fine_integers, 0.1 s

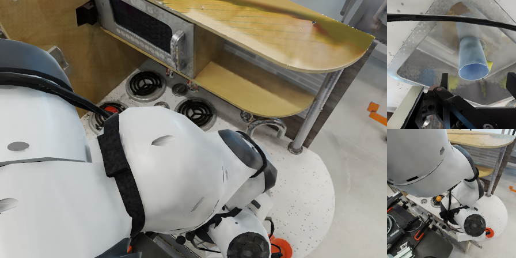R 547 -204 35, 39 36 -85, -68 74 0, 75. Camera 269 -331 849, 42 34 -84, 64 -77 0
54665,-20446,3468,-9480,24272,2722,7451

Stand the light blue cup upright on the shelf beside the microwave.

55667,-19414,1911,-9481,24282,2729,7460
